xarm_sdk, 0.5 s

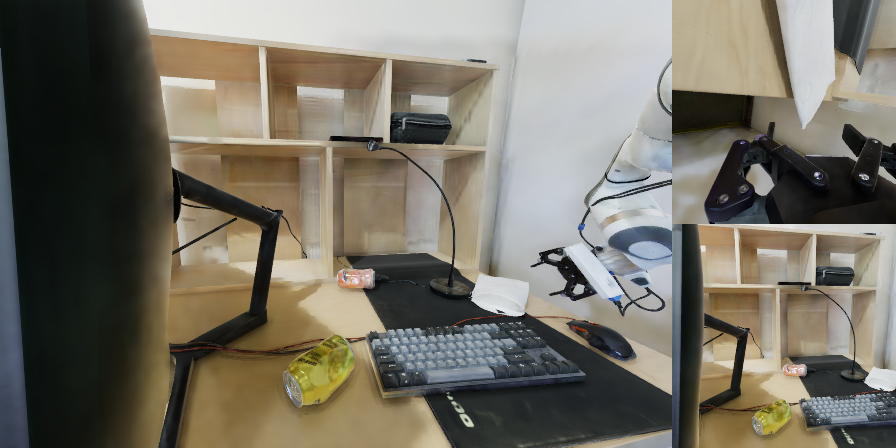R 702 -377 45, 75 18 -63, 61 15 77, 88. Camera 128 383 340, 97 -16 -16, -16 -99 0
arm.set_servo_cartesian([702.0, -377.3, 45.0, 129.2, 0.0, 103.7])
arm.set_gripper_position(845)

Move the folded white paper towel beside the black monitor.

arm.set_servo_cartesian([747.3, -373.3, 17.6, 129.1, -0.5, 103.4])
arm.set_gripper_position(774)
